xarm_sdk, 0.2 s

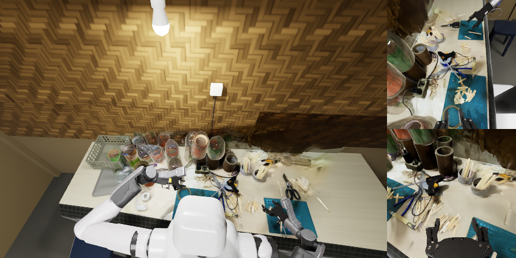R 253 -419 173, 74 33 -59, 38 -92 -4, 70. L 312 107 291, 17 -63 -76, -98 -13 -11, 22. Camera -62 32 1240, 64 3 -77, 5 -100 0
right.set_servo_cartesian([253.2, -418.9, 172.9, -176.4, -53.9, 19.4])
right.set_gripper_position(850)
left.set_servo_cartesian([311.9, 106.6, 291.2, -171.7, -39.7, -87.5])
left.set_gripper_position(267)

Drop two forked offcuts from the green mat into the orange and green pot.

left.set_servo_cartesian([322.8, 103.0, 284.5, -172.9, -40.7, -85.7])
left.set_gripper_position(271)
